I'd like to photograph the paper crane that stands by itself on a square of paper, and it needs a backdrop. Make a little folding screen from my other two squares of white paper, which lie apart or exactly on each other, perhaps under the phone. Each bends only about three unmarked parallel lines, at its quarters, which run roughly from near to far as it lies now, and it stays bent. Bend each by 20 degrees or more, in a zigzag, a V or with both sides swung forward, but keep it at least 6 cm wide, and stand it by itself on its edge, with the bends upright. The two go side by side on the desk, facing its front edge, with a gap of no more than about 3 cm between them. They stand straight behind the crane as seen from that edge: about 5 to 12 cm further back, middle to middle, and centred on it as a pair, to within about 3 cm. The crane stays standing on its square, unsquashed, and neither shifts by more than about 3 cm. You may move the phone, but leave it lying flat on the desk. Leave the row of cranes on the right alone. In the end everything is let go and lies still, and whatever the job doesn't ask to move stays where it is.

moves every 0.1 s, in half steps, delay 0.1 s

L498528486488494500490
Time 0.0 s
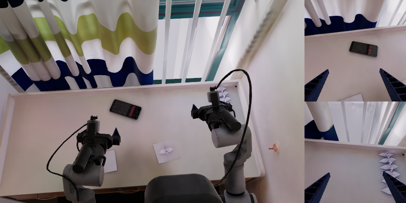C563 R558761383484558580598499520104e575750274 L448758353507556583600499492104e443756245

L498554469478490501490
L504548474480492499494e474496496
L502550472480492499489e460492498
L497562465473490502490
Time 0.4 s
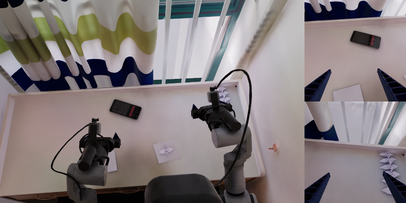C563 R558761383484558580598499520104e575750274 L448767347502567574600498499090e441756245

L500554472478492501494
L501550476480492499489e475492505
L499558467476488499489e465490507
L498550471480492501494
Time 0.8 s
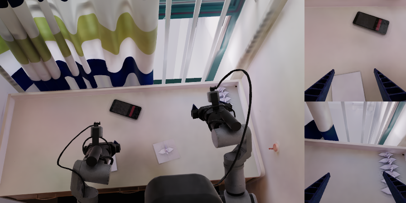C563 R558761383484558580598499520104e575750274 L447780340497579561600498508076e438755246

L500548474480494501489
L498552471478490501489e484494512
L502548474480490499494e478492513
L498528486488498502500
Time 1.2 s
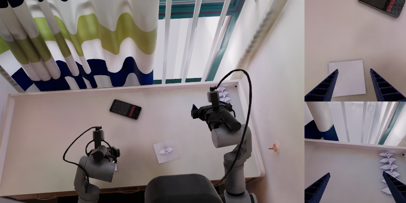C563 R558761383484558580598499520104e575750274 L447789335493587549599500514065e435754247

L500522488490498501490
L500524488490496501490
L500524486490496501493e483492508
L502520488492496499500e477490509
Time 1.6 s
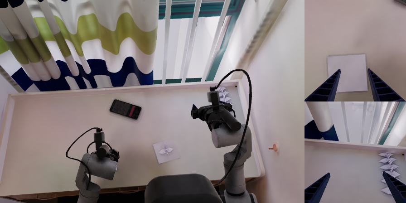C563 R558761383484558580598499520104e575750274 L447794333492590543599501517055e433753249

L497516492494498501500
L501514494494498501500
L499512494
L499510494496498499500
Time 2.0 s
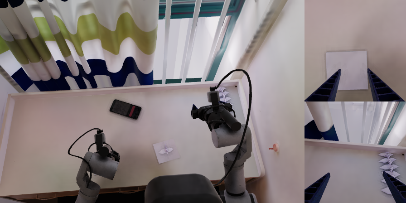C563 R558761383484558580598499520104e575750274 L447796331491591539598502518055e431752250

L501512492494498499500e485494508
L501512494494498499500e482492510
L496506497
hold
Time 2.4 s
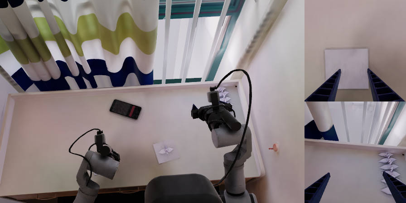C563 R558761383484558580598499520104e575750274 L447798330491593536598502519055e429752251

hold
hold
L509512495
L516524490
L516528486
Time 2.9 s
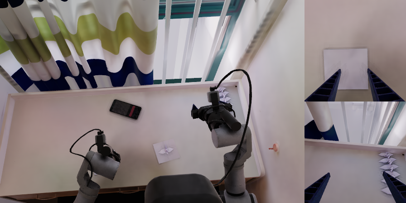C563 R558761383484558580598499520104e575750274 L448800330491593537598502519055e430752250

L511524491
L505520495
L503518494
L503514496e490496499
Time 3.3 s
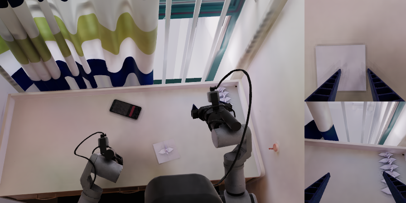C563 R558761383484558580598499520104e575750274 L450804328491593537598502519055e430752248

L502514498e490496501
L498512500
L500510500
L499508496498498502494
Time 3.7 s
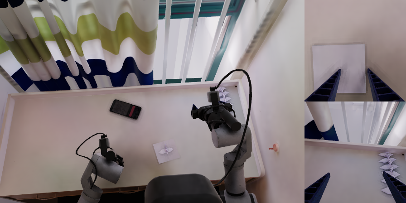C563 R558761383484558580598499520104e575750274 L450806329491592537598502519055e429752248

L495508493497498504494
L497508494497500504491
L497508494498500502494
L499508492498500500495e488494502
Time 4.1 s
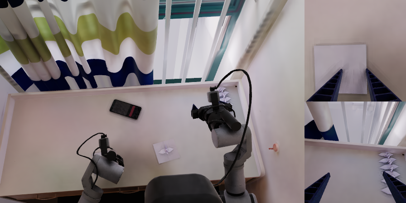C563 R558761383484558580598499520104e575750274 L449806329489592538598503519047e429752248

L497508492e490494503
L497508492
L497508492
L497508492496500501507
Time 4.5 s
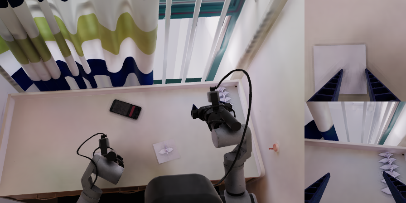C563 R558761383484558580598499520104e575750274 L449806329490592538598503519047e428751248

L497508492
L497508492
L497508492
L497508492
L497508492
L497508492
L497508492
L497508492
L495506491496500497500
L493506491497500495500
L491506491499498490500
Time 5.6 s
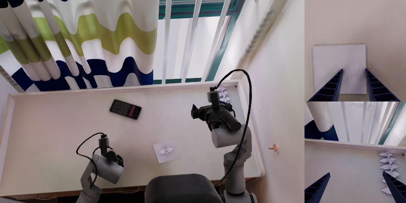C563 R558761383484558580598499520104e575750274 L449806329492592538598501519046e427751247

L489504490500498484500
L486502488502498474500
L484502488505498466500
L480504487505498464500
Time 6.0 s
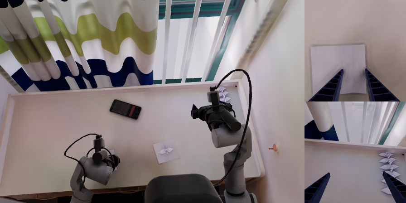C563 R558761383484558580598499520104e575750274 L449805329507591541597485518045e424750243

L480504487503498464500
L477506489503498464500
L477508489503496464495
L483498490501494494511
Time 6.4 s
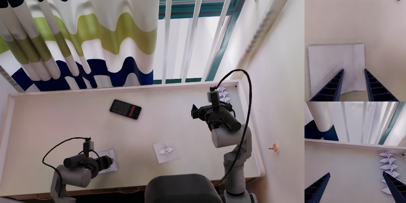C563 R558761383484558580598499520104e575750274 L448803328535582546587454515041e420748235

L491486491498494526514
L499474492503498535510
L496466497510498532500
L473480492512498532500
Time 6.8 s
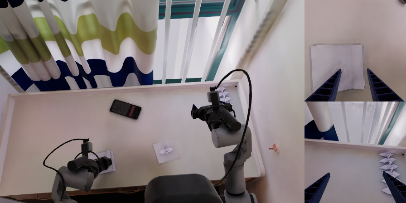C563 R558761383484558580598499520104e575750274 L444799327514586549594473519053e420748232

L463492489510498530500
L471500490505498519500
L479506493504500513500
L475510494504500513500
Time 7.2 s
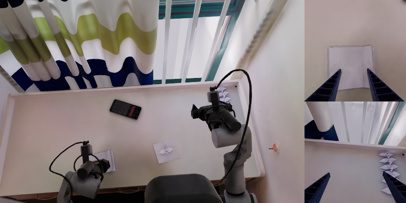C563 R558761383484558580598499520104e575750274 L439798326501585553597486519053e421747229

L477512493503500510500
L481510493503500508500
L483510494501500508500
L487510494501500506500
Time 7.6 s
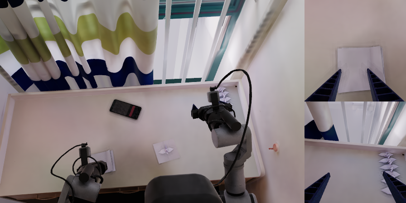C563 R558761383484558580598499520104e575750274 L434800325495583555598493519053e421747225

L488508496501500506500
L487508494
L488508496501500504500
L488506496
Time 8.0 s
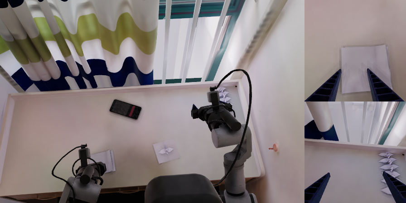C563 R558761383484558580598499520104e575750274 L432802325492582557598496519053e421747224

L494504497
hold
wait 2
L498510498500498502500
L498516498500496502500
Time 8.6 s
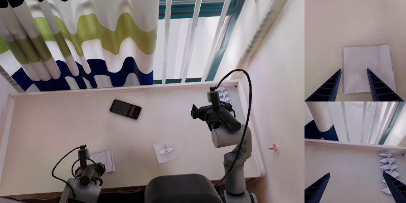C563 R558761383484558580598499520104e575750274 L431802324491582557598497520053e421747223

L503518496
L502514498500496500500
L502514498
L502514498
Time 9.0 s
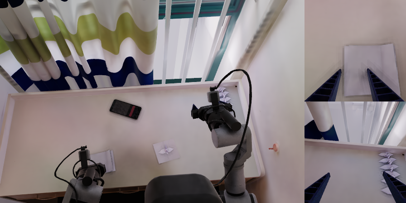C563 R558761383484558580598499520104e575750274 L431805324489582557598498522053e423747223

L500510498
L503508496500500498495
L505508495499500496495
L505508495499500496492
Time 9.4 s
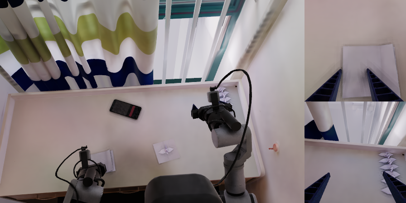C563 R558761383484558580598499520104e575750274 L431806325490581558598496522051e423748223

L503506494498500498494
L501506492
L501506492
L501506492
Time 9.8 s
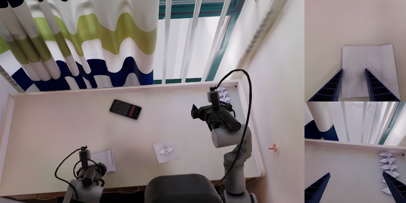C563 R558761383484558580598499520104e575750274 L432806325491581558598495522046e424748223

L501506492
L501506494
L501506494
L501506494
L501506494
L501506494
L501506494
L501506494
L501506494
L501506494
L503506494496500501495
L505506495495500505495
L509506495494500513495
L513504496494498517495
L515502496492500525495
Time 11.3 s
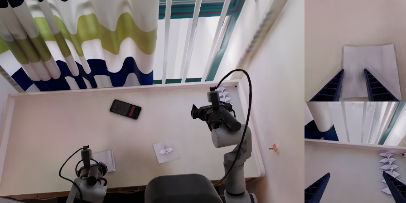C563 R558761383484558580598499520104e575750274 L432805325483581556597505523042e426750226

L517502494489500533495
L521504495489500535495
L523504497489502535495
L523506497487502535495
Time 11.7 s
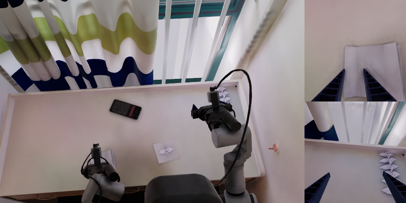C563 R558761383484558580598499520104e575750274 L432804325461576552592532522037e433753233

L525506497487502535495
L516496498483498506519
L506486499479492477520
L493488505481488465508
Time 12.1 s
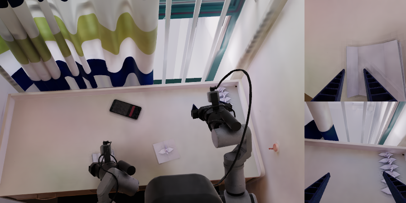C563 R558761383484558580598499520104e575750274 L434803325455579541589541519051e437755242

L488494512483490465500
L483498524484490469500
L486502528482490469500
L492504529484492473500e475480561
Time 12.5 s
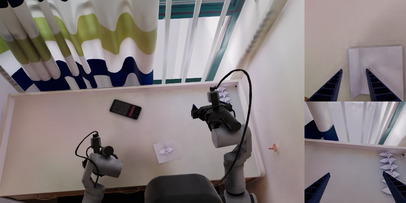C563 R558761383484558580598499520104e575750274 L433803327472592528595523520049e436754250

L492502525487494478500e471478550
L491502519490496484500
L494500515493496489500
L496500514493498489500
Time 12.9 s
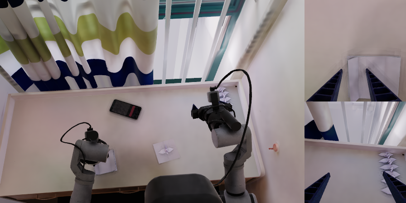C563 R558761383484558580598499520104e575750274 L432804331485597519597511522049e432750259

L496500514492500487500e474480529
L494500513492498487500e470476530
L492500515491498489500
L498500514493498489500
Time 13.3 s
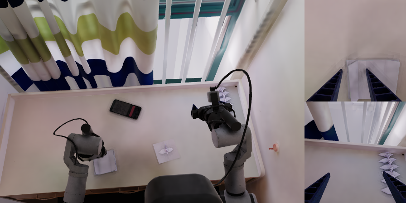C563 R558761383484558580598499520104e575750274 L432805333496599511598502521049e429747265

L495498509
L497498506e490494503
L497496504e490494501
L497496504
